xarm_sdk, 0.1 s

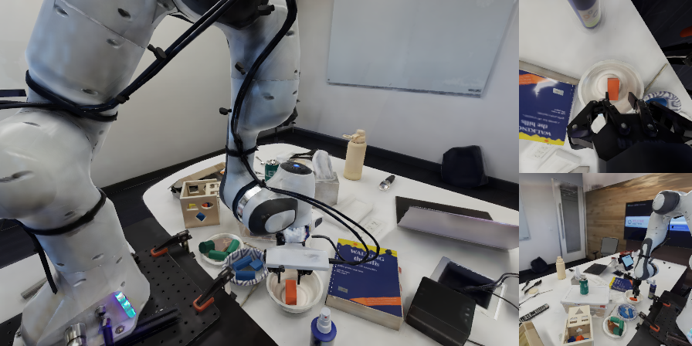R 370 -160 75, 0 2 -100, -65 76 1, 48. Camera -20 -459 646, 62 64 -45, 71 -70 -2
arm.set_servo_cartesian([369.6, -159.5, 75.0, 179.2, 0.8, -139.8])
arm.set_gripper_position(467)

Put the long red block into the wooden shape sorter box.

arm.set_servo_cartesian([372.8, -164.7, 45.7, 179.6, 0.2, -139.5])
arm.set_gripper_position(466)
